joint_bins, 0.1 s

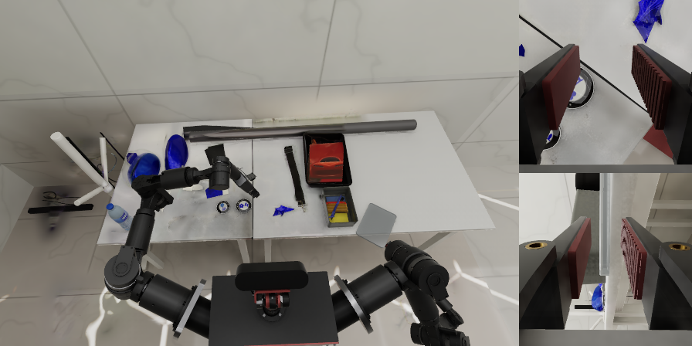R joints -133 93 139 -51 145 105 -42, 240 -589 4, 86 51 0, 0 0 -100, 23. L joints 4 69 -34 -94 -74 90 -37, 452 46 211, 20 -28 -94, -81 -58 0, 39. Camera -163 12 1289, 55 0 -83, -3 -100 -3

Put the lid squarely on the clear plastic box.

128 129 129 127 127 127 129 50 128 128 128 128 128 128 128 119
